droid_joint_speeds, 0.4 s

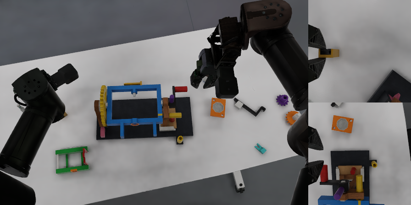R joints -91 -37 91 -47 9 -72 72, 524 -244 208, -2 14 -99, 13 98 14, 20. L joints -65 17 -66 -46 -17 53 -74, 578 243 41, 0 0 -100, -88 -48 0, 17. Camera 149 -28 1099, 36 -7 -93, -18 -98 0

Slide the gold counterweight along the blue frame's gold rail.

[-0.07, -0.07, 0.04, -0.48, -0.34, 0.73, 0.27, 0.45, -0.04, 0.22, -0.04, -0.60, -0.11, 0.43, -0.18, 0.97]
